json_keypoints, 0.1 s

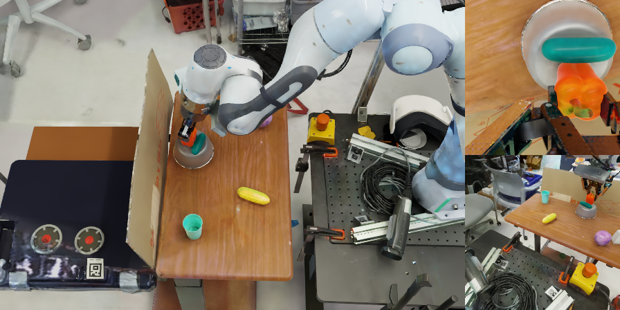R 700 -77 97, 23 -6 -97, 25 97 -1, 40. Camera 517 695 1250, 4 -52 -85, -100 -8 0
{"arm": {"points": [672.6, -69.3, 213.8, 692.0, -106.2, 97.3, 707.3, -47.7, 97.0]}}

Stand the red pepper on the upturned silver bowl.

{"arm": {"points": [678.8, -71.2, 202.1, 705.2, -89.3, 86.0, 710.4, -69.5, 85.9]}}
